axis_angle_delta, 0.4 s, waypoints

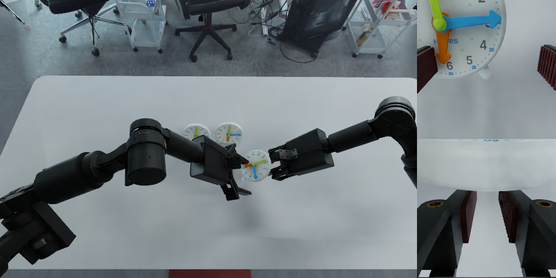R 440 -136 73, -1 60 -80, 100 1 -1, 22. L 408 -94 105, 0 -64 -77, -100 0 0, 85. Camera 208 24 740, 46 -1 -89, 0 -100 1

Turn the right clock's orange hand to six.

right position: 0.2 0.0 0.1; rotation: 0.26 -0.35 -0.90 0.4; gripper: 0.0
left position: -0.2 0.2 -0.2; rotation: 0.87 0.48 0.13 0.7; gripper: 8.6
